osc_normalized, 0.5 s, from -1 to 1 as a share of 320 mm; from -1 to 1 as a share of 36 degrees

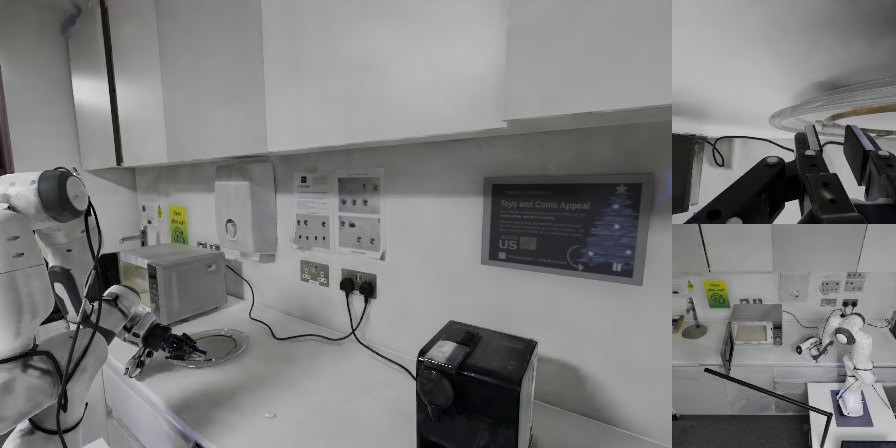R 167 -396 31, -63 -61 -47, 71 -70 -5, 22. Camera -759 83 554, 63 -77 -13, -78 -63 -1

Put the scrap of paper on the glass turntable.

[-0.140, 0.015, 0.107, 0.119, -0.143, -0.025, 0.49]
